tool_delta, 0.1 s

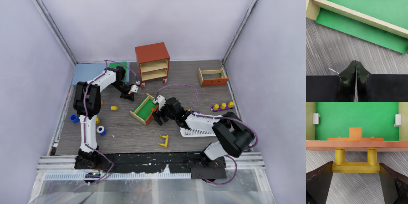R 24 873 426, -64 60 48, 60 0 80, 68. L -138 885 541, 64 74 -19, -30 1 -95, 3. Camera 929, -1 86 51, 100 1 0

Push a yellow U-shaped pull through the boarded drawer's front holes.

R500500500500500500459 L496495509501505501499
